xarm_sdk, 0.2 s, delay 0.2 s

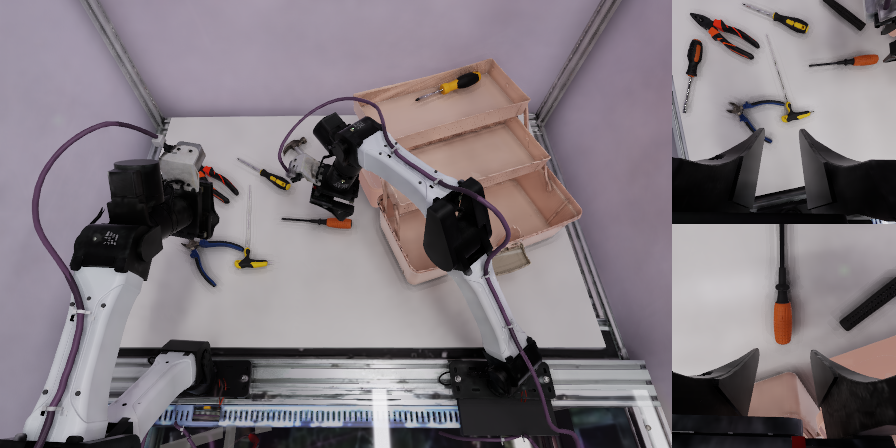R 381 20 87, 3 34 -94, 99 -12 -1, 59. L 258 277 245, 75 -16 -65, -21 -98 0, 40. Camera -126 11 858, 51 2 -86, 1 -100 -2
right.set_servo_cartesian([380.6, 20.5, 87.5, -179.2, -19.7, 83.1])
right.set_gripper_position(549)
left.set_servo_cartesian([258.1, 276.9, 245.0, 180.0, -49.8, -12.0])
left.set_gripper_position(367)

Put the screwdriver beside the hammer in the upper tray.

right.set_servo_cartesian([379.9, 35.5, 31.8, -179.2, -19.5, 83.2])
right.set_gripper_position(557)
left.set_servo_cartesian([258.1, 276.9, 244.9, 179.9, -49.7, -12.0])
left.set_gripper_position(368)
